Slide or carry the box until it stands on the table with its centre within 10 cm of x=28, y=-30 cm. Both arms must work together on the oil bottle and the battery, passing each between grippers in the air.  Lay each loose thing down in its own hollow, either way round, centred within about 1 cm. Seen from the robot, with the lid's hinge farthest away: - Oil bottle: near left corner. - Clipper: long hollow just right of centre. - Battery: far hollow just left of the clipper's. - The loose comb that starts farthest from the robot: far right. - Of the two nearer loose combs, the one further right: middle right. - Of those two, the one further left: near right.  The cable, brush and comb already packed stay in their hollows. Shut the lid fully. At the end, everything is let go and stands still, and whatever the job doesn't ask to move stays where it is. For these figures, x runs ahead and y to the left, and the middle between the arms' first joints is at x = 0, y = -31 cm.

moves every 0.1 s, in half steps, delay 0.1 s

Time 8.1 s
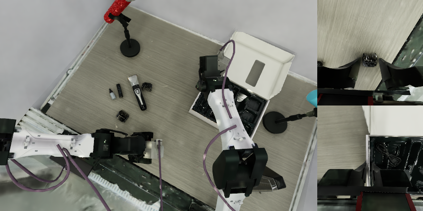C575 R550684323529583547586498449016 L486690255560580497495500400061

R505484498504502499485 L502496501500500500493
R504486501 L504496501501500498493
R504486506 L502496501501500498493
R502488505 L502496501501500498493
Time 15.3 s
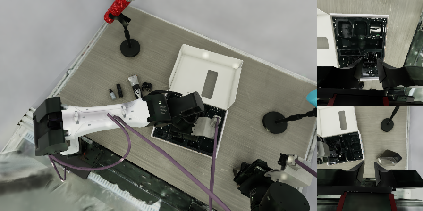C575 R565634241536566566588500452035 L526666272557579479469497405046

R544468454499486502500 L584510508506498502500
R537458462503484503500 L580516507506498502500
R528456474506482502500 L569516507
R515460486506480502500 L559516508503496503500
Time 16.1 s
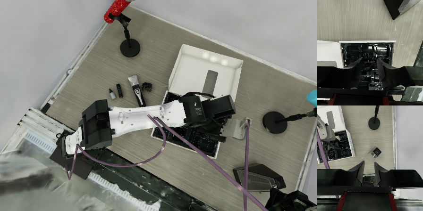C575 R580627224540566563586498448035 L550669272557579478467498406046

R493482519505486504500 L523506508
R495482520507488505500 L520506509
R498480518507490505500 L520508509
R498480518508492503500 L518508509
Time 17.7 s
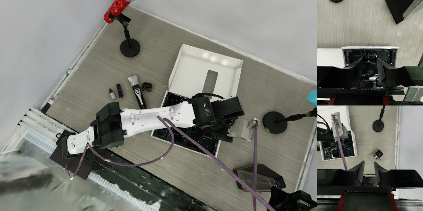C575 R579625227534565568589500455035 L556671272557580480467499406046

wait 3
L496512499500498500500
L492524499
L492532499
L492532499
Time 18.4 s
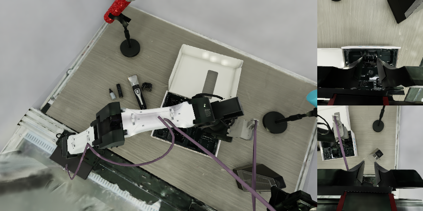C575 R579625227534565568589500455035 L556674273556581480468499405046

L502512501
L506500500501498492500
L504496499500498494500
L502494501
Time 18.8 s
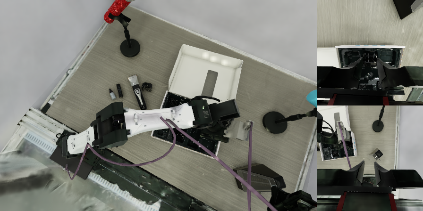C575 R579625227534565568589500455035 L555678273555581480468499405046

L501490498499498496514
L501490498499498496510
L501490498499498496507
L500490500
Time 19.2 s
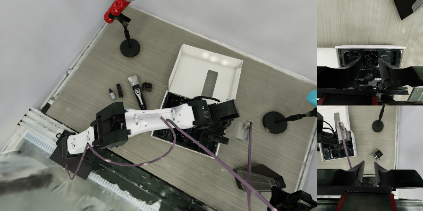C575 R579625227534565568589500455035 L555678273555581480468499405058

L498490499
L496490499
L496490499
L496466499
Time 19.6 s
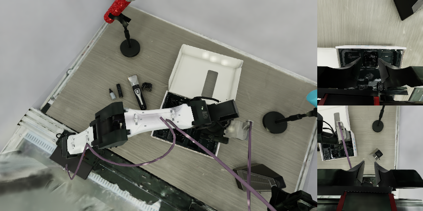C575 R579625227534565568589500455035 L555678273557580481469499405056

L496442499
L476432508500486500495
L459424520501474498495
L434442532501460498493
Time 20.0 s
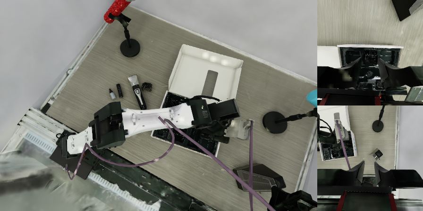C575 R579625227534565568589500455035 L554675273556581482471499404053

L424462541501450498493
L429480551501444496493
L436490560502440494493
L438492567504436495493
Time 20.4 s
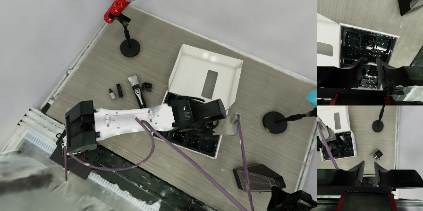C575 R579625227534565568589500455035 L540669274557582492490498401044

L437488571505436493493
L438484569505436493493
L436482569505436493493
L434484568505436493495
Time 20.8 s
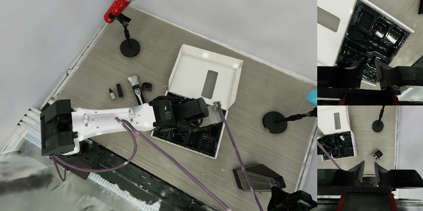C575 R579625227534565568589500455035 L528669280556582509518498402034

L430490567504434495500
L427492568503434497500
L426494567503434497500
L424494566503436497500
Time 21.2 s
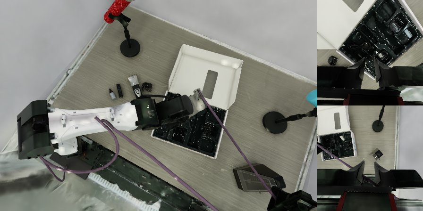C575 R579625227534565568589500455035 L517668285553582522541498409031

L418496565504436499500
L417496562504436499500
L415498561504436501500
L407504561502434505500
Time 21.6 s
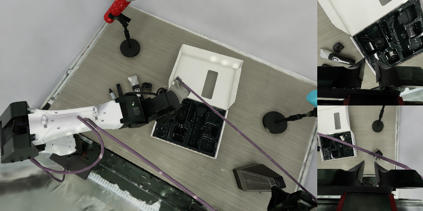C575 R579625227534565568589500455035 L505667292546580538567497426031

L401506559502434507500
L397508557501434509500
L394510554500436511500
L394510554500436511500
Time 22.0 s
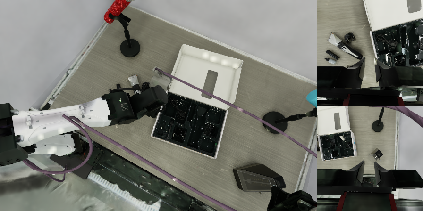C575 R579625227535565568589500455035 L493666299534580549585496448031

L393512551500436511500
L390518548500436513500
L389520546500438513500
L389526546500438513500
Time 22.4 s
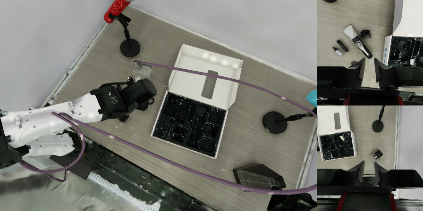C575 R579625227535565568589500455035 L481667305519581556597495475031

L392528543500440513500
L419522533500454513500
L426522529500460513500
L434520526500466511500
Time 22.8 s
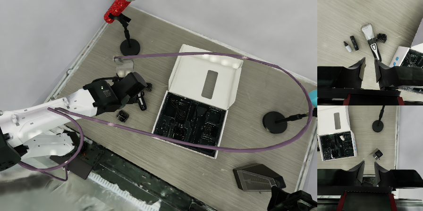C575 R579625227535565568589500455035 L470670310505582557600496498031

L430524524500466513500
L435520522500470513500
L447514519502474511500
L451512519500478513500
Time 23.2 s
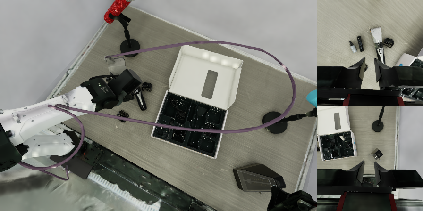C575 R579625227535565568589500455035 L463672313496582557599496513031

L452512515500480513500
L454512516500480513500
L455514514499482515500
L454514511499482515500
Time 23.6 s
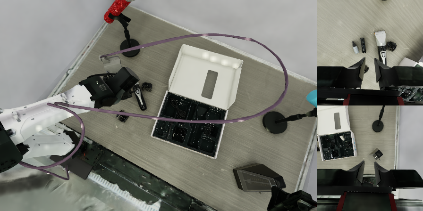C575 R579625227535565568589500455035 L460673314493582557598495520031

L456514512499484515500
L459514509499486515500
L464512506499490515500
L468510506499492515500
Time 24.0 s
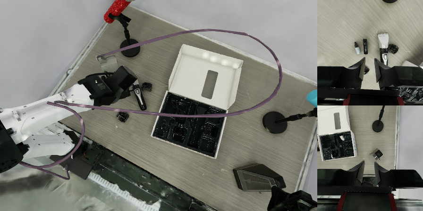C575 R579625227535565568589500455035 L458674315490582556597495525031

L470508506499494515500
L472508507499494515500
L472508507499494515500
L475508506498494512500
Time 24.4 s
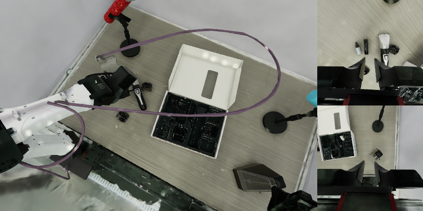C575 R579625227535565568589500455035 L457674316488582557596496526031

L482508502498496512500
L489508500497498508500
L496504499
hold
